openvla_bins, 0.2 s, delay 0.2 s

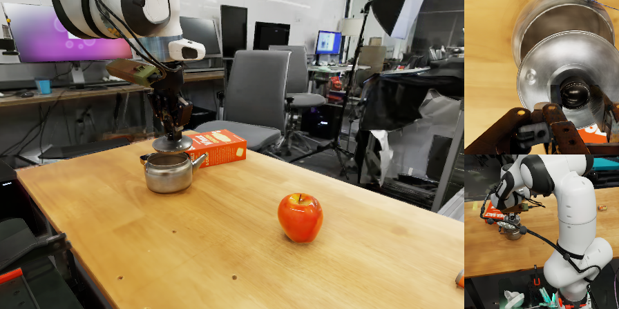R -139 -50 681, 2 88 47, -74 -31 60, 25. Camera 338, 2 -93 -36

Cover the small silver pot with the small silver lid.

127 128 130 128 128 127 0
